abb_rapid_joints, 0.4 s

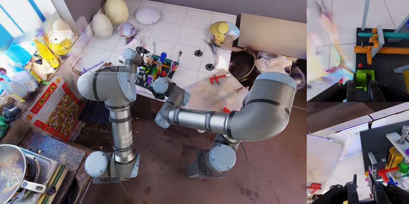R joints -34 -94 -127 -41 52 -88, 502 -94 152, 58 -24 -78, 57 80 19, 29. L joints -93 -127 -96 -20 78 21, 738 75 56, 43 -24 -87, -46 -89 2, 21. Camera -122 18 1068, 47 0 -89, -4 -100 -2
T_ROB_R: MoveAbsJ [-33.5,-93.6,-126.6,-40.6,51.9,-87.8], vmax, fine, tool0;
T_ROB_R: g_MoveTo 29.0;
T_ROB_L: MoveAbsJ [-93.2,-127.2,-96.3,-19.5,77.7,20.6], vmax, fine, tool0;
T_ROB_L: g_MoveTo 20.8;

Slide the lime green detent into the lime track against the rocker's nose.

T_ROB_R: g_MoveTo 29.5;
T_ROB_L: MoveAbsJ [-94.1,-127.0,-96.7,-19.1,77.9,19.7], vmax, fine, tool0;
T_ROB_L: g_MoveTo 0.0;
